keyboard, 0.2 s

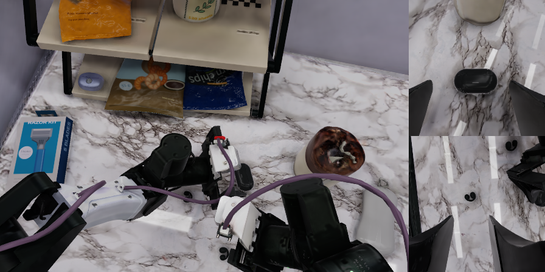R 71 627 56, -66 72 19, 30 3 95, 46. L 77 724 219, 94 29 18, 20 -1 -98, 99. Camera 777, 0 92 39, 100 0 0

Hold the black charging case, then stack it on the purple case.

L> d1
